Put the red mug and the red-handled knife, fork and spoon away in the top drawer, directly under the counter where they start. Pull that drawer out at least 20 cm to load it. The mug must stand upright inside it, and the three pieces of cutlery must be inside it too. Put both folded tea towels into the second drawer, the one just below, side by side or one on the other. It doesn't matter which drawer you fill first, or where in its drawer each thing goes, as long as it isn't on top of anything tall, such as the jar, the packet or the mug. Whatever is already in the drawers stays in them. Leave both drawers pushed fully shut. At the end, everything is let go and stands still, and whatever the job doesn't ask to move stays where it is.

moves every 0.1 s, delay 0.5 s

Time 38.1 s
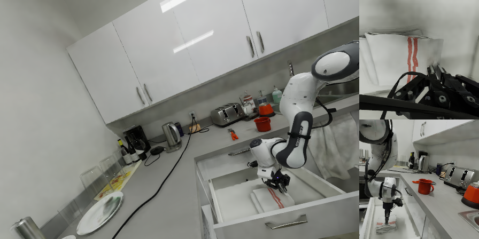C508 R594681391518598495597482484009e648527357

R490508509503500502491
R491508509502499502491
R492508507
R493507505
R494505502
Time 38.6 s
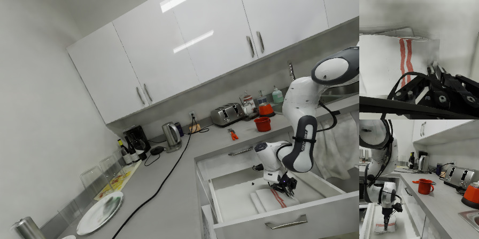C508 R598684390519598495597480483009e648530357

R496503500
R498500499
hold
R501498499
R501498500
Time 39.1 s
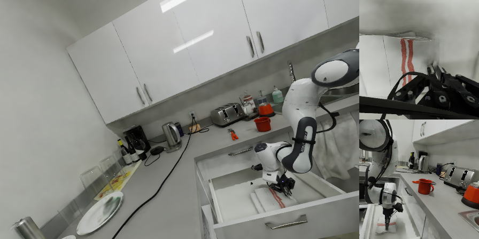C508 R596686392518598497597482483009e648532357

R501498499
R501498499
R501498499
R501498499
R501498499
R501498499
R501487499501502499523
R501477499501504499523
R502452499503509498522
R504431498504514497515
R506416491505518496506
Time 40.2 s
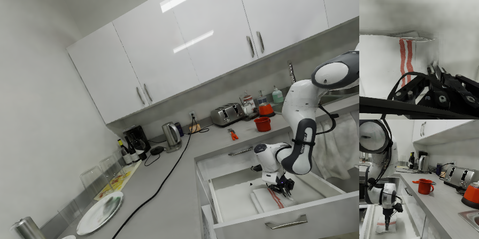C508 R595687392517598497597482484009e648532357

R510408484505520495500
R513422470509530493500
R516438459512540491500
R516460447517548491500
R515477455514539492500
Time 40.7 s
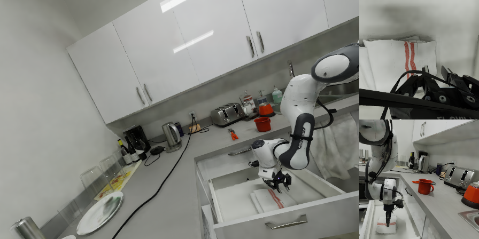C508 R593677395516599500596484478032e647525356

R513484452518543493500
R510487454520546495500
R510489463519540497500
R507489459521542498500
R506489471517532499500
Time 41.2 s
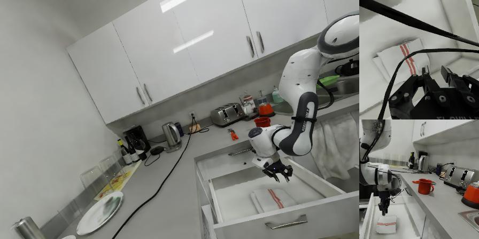C508 R592655386522597506580485442031e645503348

R506489466520537500500
R506490475516529501500
R506489465522537501500
R505492461526542502500
R505492467523536502500
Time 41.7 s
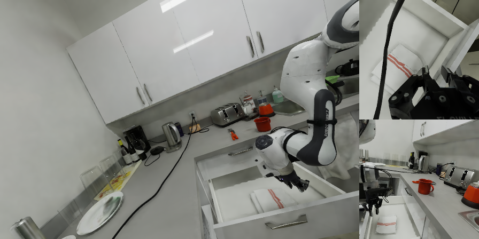C508 R593653370532594513544497410031e634496336

R505494463526540502500
R506502468528542503500
R508510472531545504500
R507530482532544505500
R507550491532543505500
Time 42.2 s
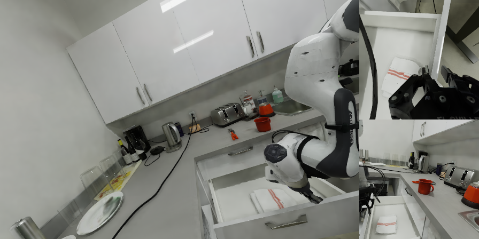C508 R593653357538590520505520402031e627494326

R507556504529536504500
R504555513525530503500
R502540521518520502500
R500524525512513501500
R499511525507508500500
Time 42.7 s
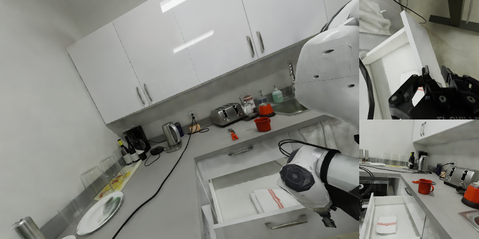C508 R593656345544585529458548423031e617496313

R499503522505506500500
R500500518503505499500
R502501516502504499500
R504502522503502498500
R505502531504500497500
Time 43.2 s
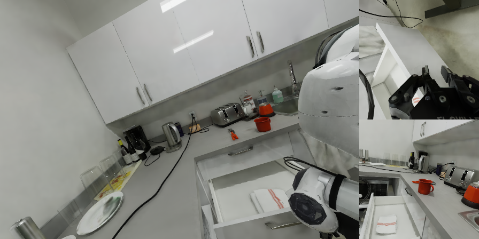C508 R595672348549580535438560450031e608511308

R507501553506495496500
R508501573508490494500
R510501592510485493500
R510501604511483492500
R509500609512482492500
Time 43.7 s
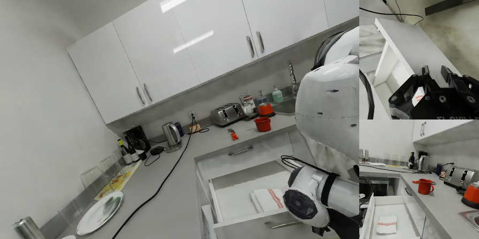C508 R594672352549580536436560452031e608513309

R508500609512482491500
R506500606512482491500
R504501603511482491500
R503502598511482491500
R501503593511483491500
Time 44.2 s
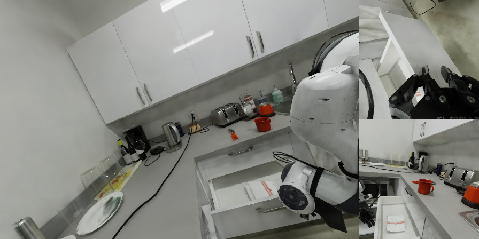C508 R597672372547574547446567449031e608518311

R499503580510485493500
R497503568508488494500
R495503553506491496500
R494503541504494497500
R494503532502496499500
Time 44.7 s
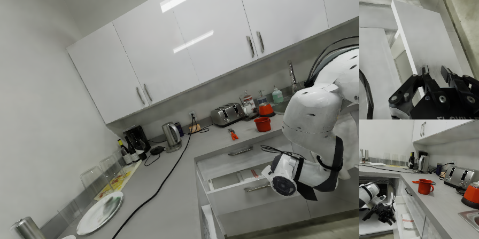C508 R601671405543563565464578448031e608529317

R494503528501497499500
R496503524
R497502523
R497502520
R497502518
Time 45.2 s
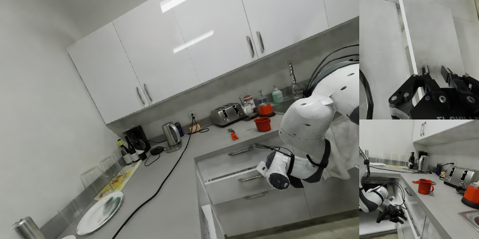C508 R602671425540555573475583451031e611539322

R497502516
R497502515
R497502514
R498502514
R498502514e508506511
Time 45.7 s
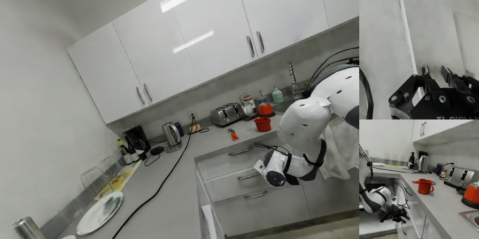C508 R602671429539555574476583450031e612541325

R498502514e508505512
R498502513
R499501511
R499500510
R499500508
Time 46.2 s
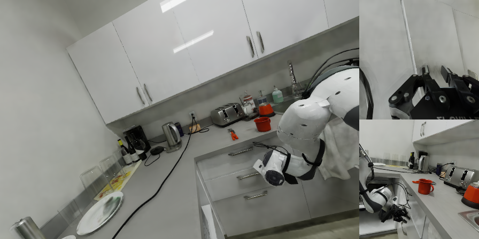C508 R602671431539555574476583450031e613541326

R500500507
R500500506
R500499505
R500499505
R500499505
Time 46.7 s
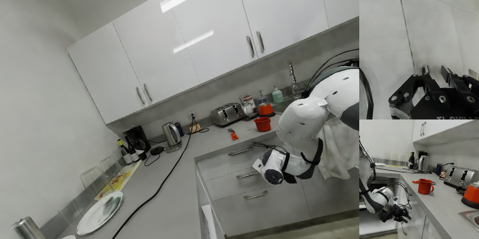C508 R602672433538556574476583450031e614542327

R501499505
R501499505
R501498505
R501498505
R501498505
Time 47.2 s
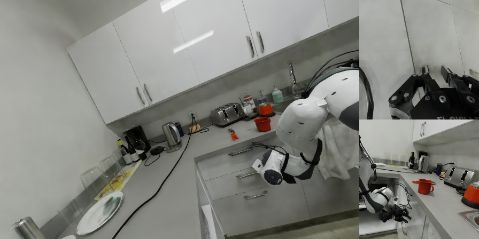C508 R601672433538555574476583450031e614542328

R501498505
R499492497502498500500
R496486488503496500500
R487468474506492499500
R480450459508489500500
R469431455509487500500
R463418455509487500500
R461411463508488500500
R464410472508489500500
R469414478507490500500
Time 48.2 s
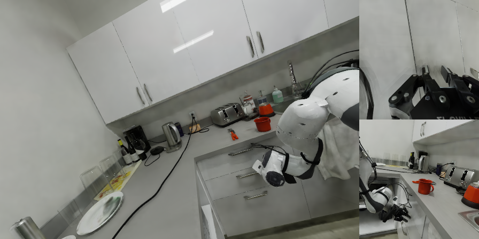C508 R599670433535552578481585452031e613541325

R473419482507491500500e502442467
R480434488506493500500e504454475
R486448493505494500500
R497470504503497501500
R505487514
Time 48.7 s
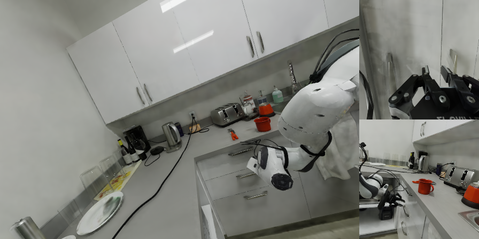C508 R578643426518539590494592461031e605526309

R509499515
R508506515
R506510513
R503513511
R501510506
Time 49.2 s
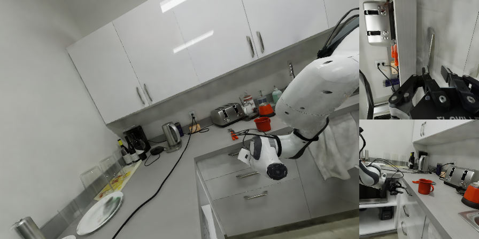C508 R567621428508530595499595470031e606516304

R501509502497499501500
R500507497497499501500
R500506493497499501500
R500506492497500501500
R501506492496500501500
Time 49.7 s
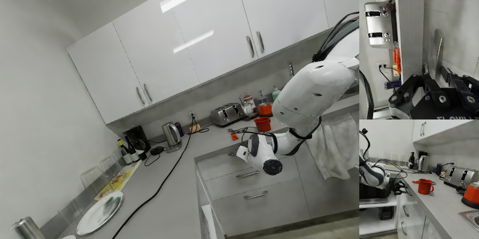C508 R569621436509529595499596471031e606518308

R502505493497500501500
R503503494
R504501495
R504500496
R503499496
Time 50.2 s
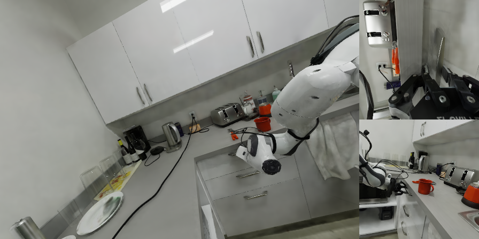C508 R569622437508529595499596471031e607519309

R502498497
R501498497
R501498498
hold
hold
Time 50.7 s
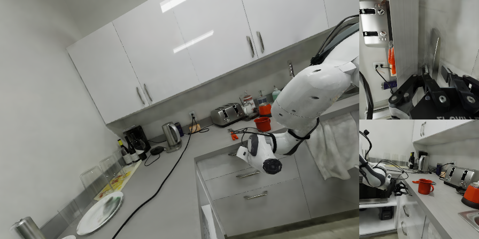C508 R569624436508531595499595469031e606519309

hold
hold
hold
hold
R500499500500500500468
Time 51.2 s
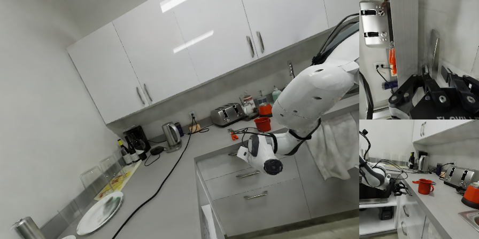C508 R569623435508531595499595469031e606519308

R500499500500500500468
R500499500500500500470
R500499500500500500479
R500500500500500500485
R500500500500500500485
R499500489500500500485
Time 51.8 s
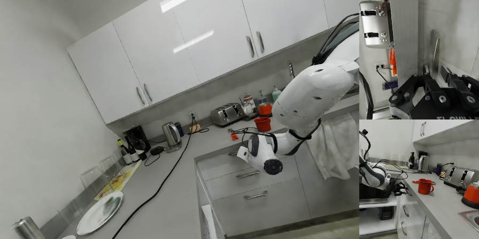C508 R569623435508531595498595469020e606519308

R498500477
R496500453
R494500430
R492499409
R491499396
R491499389
R490499389
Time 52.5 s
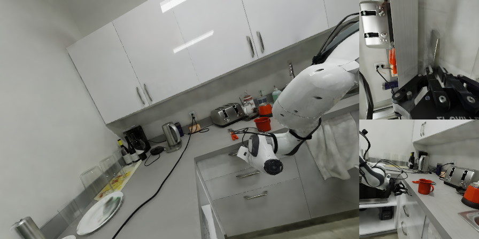C508 R569623433508531595498595469015e606517305

R491499392e511466454
R491499396e512469460
R491499400
R492499403
R492499405
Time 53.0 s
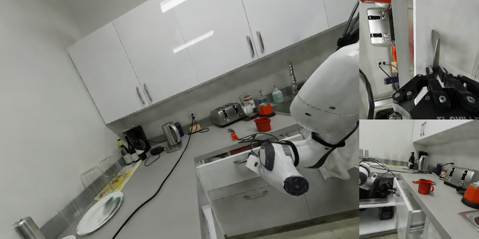C508 R567623407508530595498595470015e605510291

R492499406
R492499413
R493499420
R494499438
R496499454
